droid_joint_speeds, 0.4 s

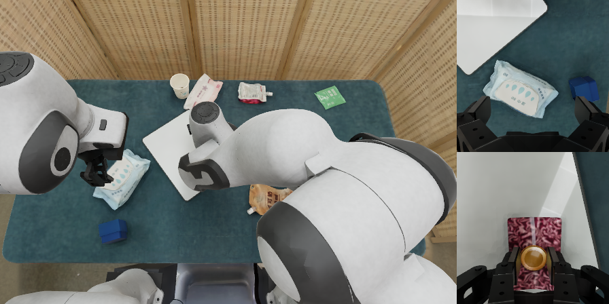R joints 26 22 7 -133 -6 155 -30, 434 33 29, -1 0 -100, 37 -93 0, 27. L joints 0 -40 1 -154 1 113 44, 328 255 296, -1 1 -100, -100 -2 1, 85. Camera 137 -18 867, 36 -1 -93, 2 -100 2

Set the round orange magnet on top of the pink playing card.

[0.00, 0.00, 0.00, 0.00, 0.00, 0.00, 0.00, 1.00, 0.00, 0.00, 0.00, 0.00, 0.00, 0.00, 0.00, 0.00]
